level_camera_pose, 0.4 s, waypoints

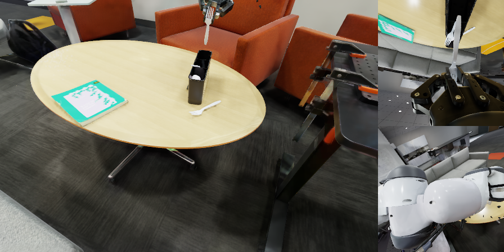R 75 180 735, -31 54 -78, 95 19 -25, 24. Camera 443, 1 70 72, 100 -2 0
R519545434469554422595519475024

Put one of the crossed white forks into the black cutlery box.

R517548433469554422595515473000
